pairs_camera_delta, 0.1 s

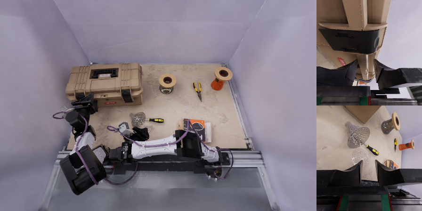R -88 142 770, 2 -60 80, 73 -53 -43, 40. L -378 -45 793, -16 -81 57, 0 -57 -82, 51. Camera 854, 1 -48 -88

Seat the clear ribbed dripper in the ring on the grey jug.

R: position x=+8 y=+2 z=+18 rotation rx=-0.1 ry=+0.6 rz=+2.2 grip=-1 | L: position x=+8 y=+28 z=-2 rotation rx=-4.5 ry=+2.2 rz=+1.1 grip=+1
